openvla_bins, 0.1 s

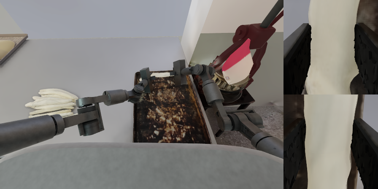R 234 -163 990, -25 -7 96, -11 -99 -10, 32. L 76 -151 991, 30 -37 88, 22 92 32, 28. Base. Camera 808, -1 -59 -81

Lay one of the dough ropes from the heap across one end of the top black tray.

127 129 129 128 127 127 126 128 127 127 129 129 129 112 128 128 128
